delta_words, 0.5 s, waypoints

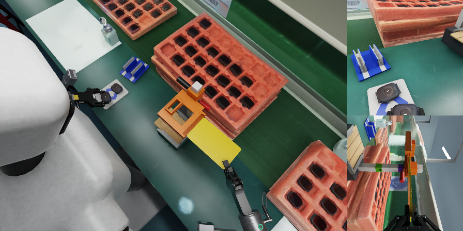R 152 589 65, -31 0 95, -1 -100 -1, 3. L -314 809 382, 76 58 30, 39 -4 -92, 52. Camera 851, 0 94 34, 100 0 0

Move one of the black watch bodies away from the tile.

R left 11 down 4 away 10 tipaway 0 close 3 L right 88 down 3 near 77 tipaway 1 cw 32 close 41
